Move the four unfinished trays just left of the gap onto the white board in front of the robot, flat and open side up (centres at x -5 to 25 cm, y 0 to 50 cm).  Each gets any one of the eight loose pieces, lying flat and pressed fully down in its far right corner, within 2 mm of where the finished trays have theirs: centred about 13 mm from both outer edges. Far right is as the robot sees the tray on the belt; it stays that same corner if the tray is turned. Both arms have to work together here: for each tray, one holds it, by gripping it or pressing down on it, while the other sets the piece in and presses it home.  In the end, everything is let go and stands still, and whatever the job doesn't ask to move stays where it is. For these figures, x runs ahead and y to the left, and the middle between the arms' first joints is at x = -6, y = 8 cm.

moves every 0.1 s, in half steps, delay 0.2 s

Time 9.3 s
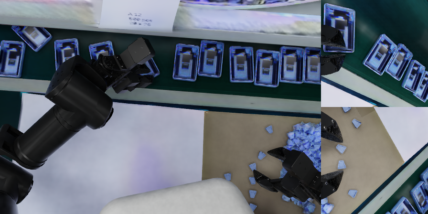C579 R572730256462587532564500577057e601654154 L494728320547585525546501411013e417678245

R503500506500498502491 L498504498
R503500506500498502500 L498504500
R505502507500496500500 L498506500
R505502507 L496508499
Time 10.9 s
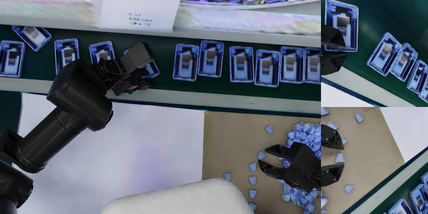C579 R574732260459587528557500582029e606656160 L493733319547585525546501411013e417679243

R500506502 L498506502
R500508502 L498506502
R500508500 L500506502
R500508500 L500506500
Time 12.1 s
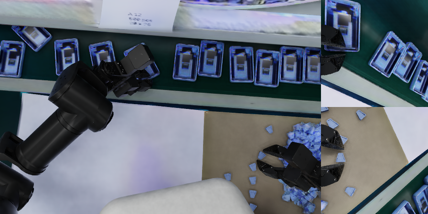C579 R574736260459587528557501582029e606656161 L493736319547585525546501411013e417680241

R502504502
R500504502
R500504502
R500504502
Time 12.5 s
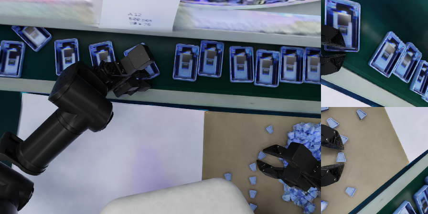C579 R574736260459587528557501582029e606657161 L493736319547585525546501411013e417680241

R500504502
R502504502
R502504500
R500500500
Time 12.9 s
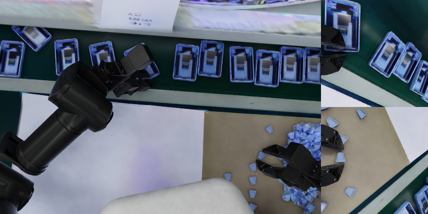C579 R574737260458587528557501582029e606657161 L493736319547585525546501411013e417680241

hold
hold
hold
R502500500500500500495
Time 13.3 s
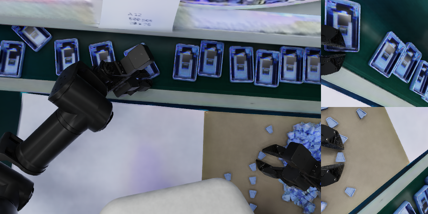C579 R574737260458587528557500582029e606657161 L493736319547585525546501411013e417680241

R504498499502500500495
R502498502502500500484 L500498500498500500487
R502500500500500500486 L500498500498500500487
R502500500500500500490 L500498502500500500492
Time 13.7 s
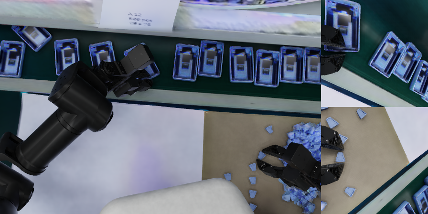C579 R574737260458586528557500582024e606657161 L493736319547585525546500411010e417680241

R502500502500500500495
R500500502500500500495
R500500500500500500495
R500486500500500500505 L500486500
R500474500 L500472500
R498468502 L502464502
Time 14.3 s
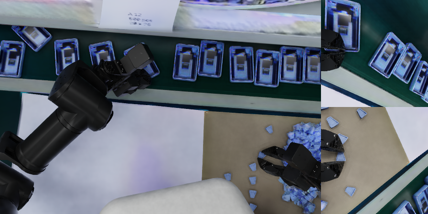C579 R574737260459587528557500582017e606657160 L493736319547585525547500412002e417680242

R498472500 L500466502
R498484500 L500480502
R498494500 L498490502
hold
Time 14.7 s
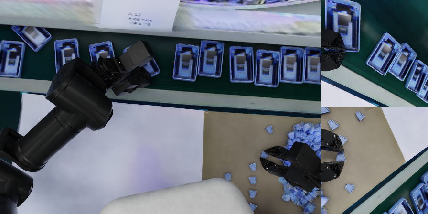C579 R575732260459587529557500582017e606656160 L493730319547585525547500412002e417679244

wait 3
R474480514500494500500 L511482472500510500498
R447464527500490500500 L521464447500520500498
R428448539502484500500 L530452434502528500498
R424448540502482500500 L529450432502528500498
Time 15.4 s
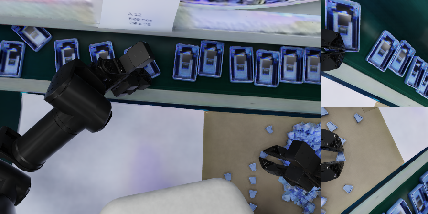C579 R572730261459587527556501583017e608656163 L494728315548585522543499410002e415678244

R429450541504482499500 L528454432500526500498
R432452537502484502500 L526456436502524500498
R451472528502490502500 L520474455502518500498
R468488520504492499500 L516494468500514500498
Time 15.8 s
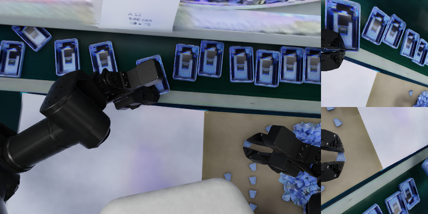C579 R558720268456587522547501588017e614660177 L500718301552585513525499403002e411674247

R479500513 L511504472500512502498
R481502512502496500500 L511504472502512500498
R481502512500494500500 L513504472502512500498
R491502509 L506504481500506500498
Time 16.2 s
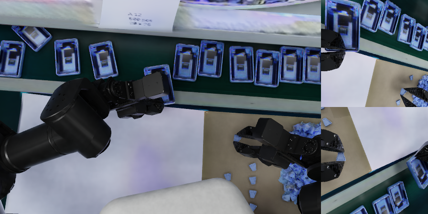C579 R552718271455587521543500590017e616662187 L503717295552585508516500401002e409673248

R491506509 L508506483500506500498
R487510508500498500500 L510508481500508500498
R483512510500496500500 L511514474500510500498
R483512512 L509514475500510500498
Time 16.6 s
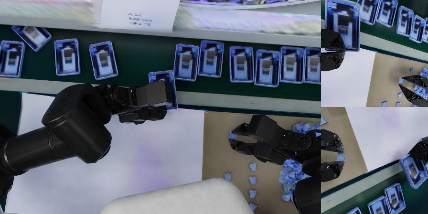C579 R549719273454587520540500592017e616663191 L504718290553585506510500401002e409673247

R483512512502496500500 L509514473500508500498
R481512512 L511514474500508500498
R483512512500496500500 L511514472500510500498
R485510510 L507512479500508502498
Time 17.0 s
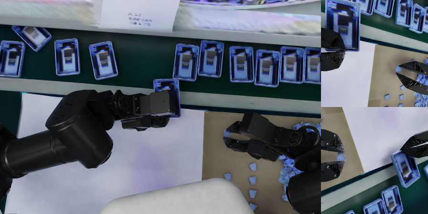C579 R546721275454587519538500593017e616665194 L506720285553585502504500400002e408673246

R485508510500496500500 L508512481500508502498
R483508510 L511510478502508500498
R483510512500496500500 L511512476502510500498
R481510512 L509514475500510500498
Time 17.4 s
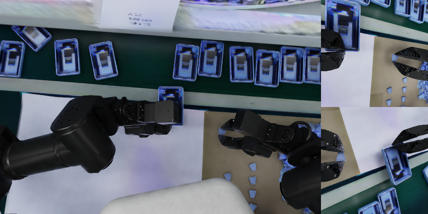C579 R542723276453587517535500593017e615667198 L508723281553585499498500400002e408673246

R481510512502496500500 L509514475500510500498
R481508510502496500500 L509516477500508500498
R481510512500496500500 L509516475500508500498
R485508512 L508514481500508500498
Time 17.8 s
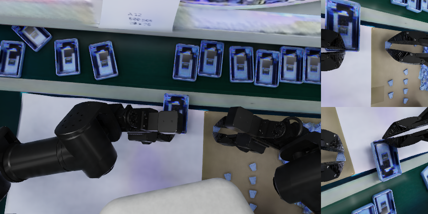C579 R539724278453586516533500594017e613668202 L511725276553585496491500400002e407673245

R485506510500496500500 L506514481500508500498
R483506510 L506514481500508502498
R481506512500496500500 L506514481500508502498
R483506510 L508512483500506500498
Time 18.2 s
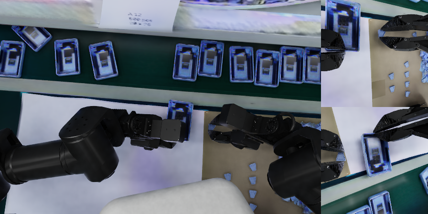C579 R536726280452586515531500595017e612670205 L512727271553585492486500401002e407673245

R485506510 L508510485500506500498
R487506508500498500500 L508510487500506500498
R489506507 L508508487
R491504509502498498500 L507508489500504500498
